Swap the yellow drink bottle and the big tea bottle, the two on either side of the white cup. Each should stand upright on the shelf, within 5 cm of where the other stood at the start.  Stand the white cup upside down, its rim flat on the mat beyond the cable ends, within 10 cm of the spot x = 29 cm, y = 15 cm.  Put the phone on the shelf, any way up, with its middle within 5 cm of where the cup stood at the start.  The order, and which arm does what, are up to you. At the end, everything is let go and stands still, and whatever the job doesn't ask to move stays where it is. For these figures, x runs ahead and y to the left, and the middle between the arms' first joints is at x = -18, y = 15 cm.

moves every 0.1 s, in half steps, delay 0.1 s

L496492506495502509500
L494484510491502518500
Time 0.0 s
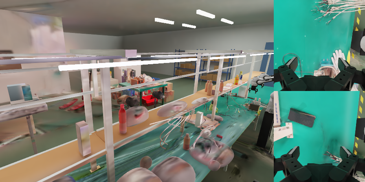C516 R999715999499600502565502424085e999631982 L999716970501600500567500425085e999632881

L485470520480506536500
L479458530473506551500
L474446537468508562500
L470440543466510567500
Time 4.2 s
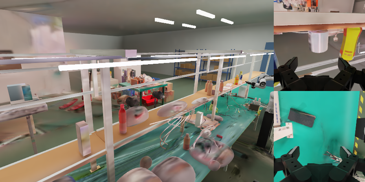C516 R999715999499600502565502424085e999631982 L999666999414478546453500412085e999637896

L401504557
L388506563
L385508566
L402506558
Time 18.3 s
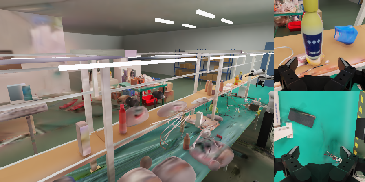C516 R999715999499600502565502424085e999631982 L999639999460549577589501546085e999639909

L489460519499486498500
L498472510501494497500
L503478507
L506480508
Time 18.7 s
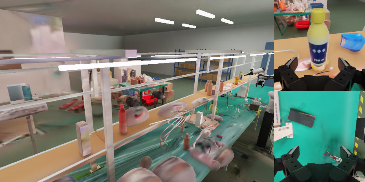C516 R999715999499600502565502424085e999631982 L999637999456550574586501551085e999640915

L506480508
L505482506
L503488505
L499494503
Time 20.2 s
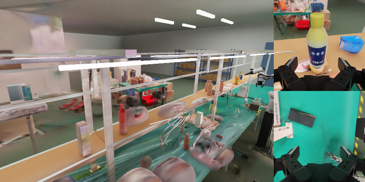C516 R999715999499600502565502424085e999631982 L999635999456551574586499551085e999639916

L450542566
L441546580
L439546585
L448536576
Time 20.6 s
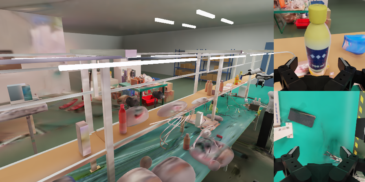C516 R999715999499600502565502424085e999631982 L999643999456552573586500552085e999636921

L457528567
L468518553
L474512543
L483504528
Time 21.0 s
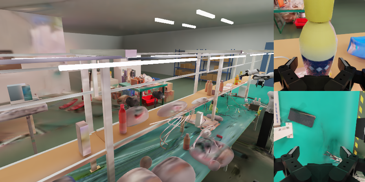C516 R999715999499600502565502424085e999631982 L999647999457552574586499551085e999633926

L489500519
L492498511
L493498508
L494500505
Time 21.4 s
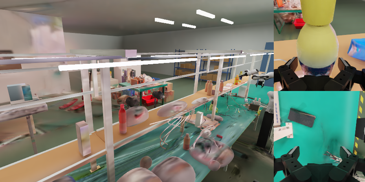C516 R999715999499600502565502424085e999631982 L999647999457551574586499550085e999632927

L494500505
L495502504502498504460
L496502502501498502460
L496502500501500502460
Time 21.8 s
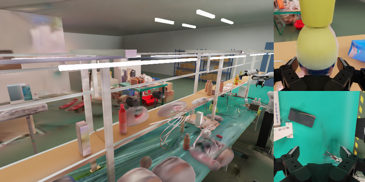C516 R999715999499600502565502424085e999631982 L999647999456550574586500551069e999632928

L497500499500500500460
L499502498500500500460
L499502498500500500460
L499502498500500500460
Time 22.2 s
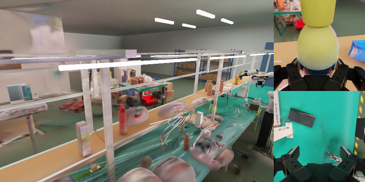C516 R999715999499600502565502424085e999631982 L999647999456550574586500551065e999632928

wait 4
L500478500
L500456500
L500438500
L500422500
L504430498
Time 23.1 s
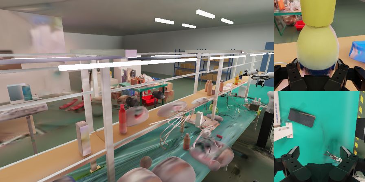C516 R999715999499600502565502424085e999631982 L999644999455550574586501551065e999632928

L506446499
L508462498
L508472498
L508474498
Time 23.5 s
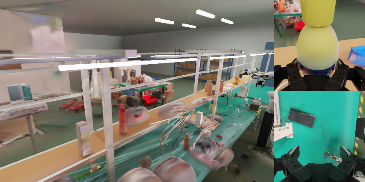C516 R999715999499600502565502424085e999631982 L999641999456549575586501550065e999632928

L508474498
L508474498
L505480497
L503490496
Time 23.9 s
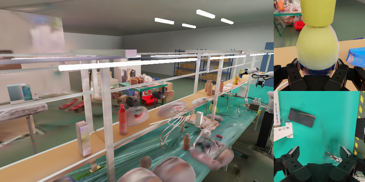C516 R999715999499600502565502424085e999631982 L999637999456550575586500551065e999632928

hold
L499504498
L499506498
L499506498
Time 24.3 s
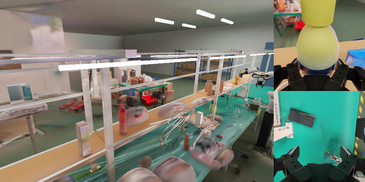C516 R999715999499600502565502424085e999631982 L999637999456550574586500551065e999632928

L500506500
L500506500
L500506500
L500504500
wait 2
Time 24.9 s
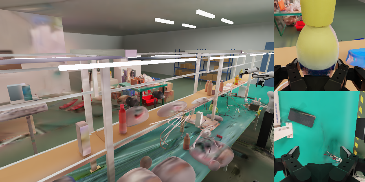C516 R999715999499600502565502424085e999631982 L999637999456550574586500551065e999632928

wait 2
L481500487500498500490
L461500474500496500490
L422498444500490500490
L388496421501486502490
L370500410499484503490
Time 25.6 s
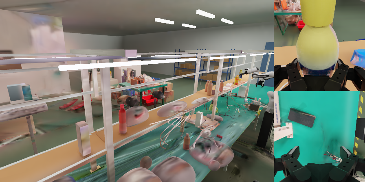C516 R999715999499600502565502424085e999631982 L999638999452550572583499556065e999632928

L365506408499486503490
L400528435499492503490
L434548461
L469554486
